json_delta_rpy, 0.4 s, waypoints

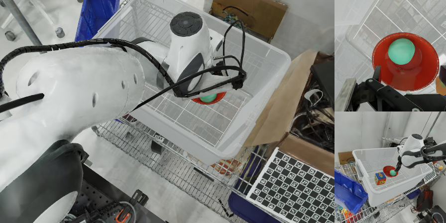R 760 -93 144, 25 -11 -96, -65 72 -26, 88. Camera 327 -255 903, 34 24 -91, 58 -81 0

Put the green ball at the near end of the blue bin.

{"arm": {"position": {"x": 3.7, "y": -2.3, "z": -2.6}, "rotation": {"roll": -0.3, "pitch": 0.0, "yaw": 0.5}}}
